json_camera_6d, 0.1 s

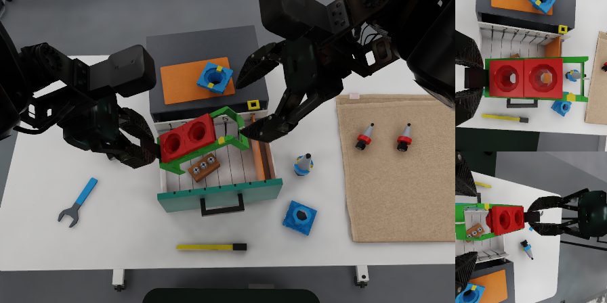R 17 -63 553, -64 32 70, -6 -93 36, 74. L -135 -6 616, 38 31 87, 17 90 -40, 26. Camera 850, -1 -39 -92
{"right": {"position": [0.017, -0.063, 0.553], "rotation": [-0.764, -0.190, -0.617, -0.062, -0.930, 0.363], "gripper": 0.074}, "left": {"position": [-0.135, -0.006, 0.616], "rotation": [0.910, -0.300, -0.287, 0.173, 0.902, -0.395], "gripper": 0.026}}

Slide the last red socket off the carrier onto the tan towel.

{"right": {"position": [0.005, -0.062, 0.554], "rotation": [-0.770, -0.161, -0.617, -0.106, -0.922, 0.372], "gripper": 0.074}, "left": {"position": [-0.135, -0.009, 0.615], "rotation": [0.910, -0.296, -0.292, 0.172, 0.907, -0.386], "gripper": 0.000}}
